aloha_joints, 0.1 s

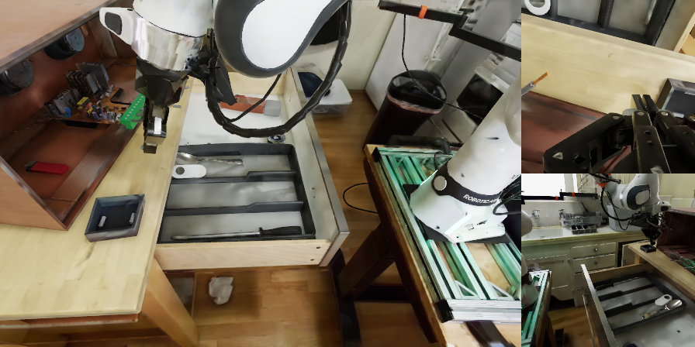R joints -39 20 43 -115 -16 149 -6, 682 40 94, 34 10 -93, -30 95 -1, 6. Camera 494 381 414, -3 -67 -74, -100 -2 6
[-0.680, 0.344, 0.753, -1.999, -0.273, 2.593, -0.104, 0.06]

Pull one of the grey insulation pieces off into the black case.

[-0.517, 0.446, 0.671, -1.844, -0.365, 2.496, 0.070, 0.00]
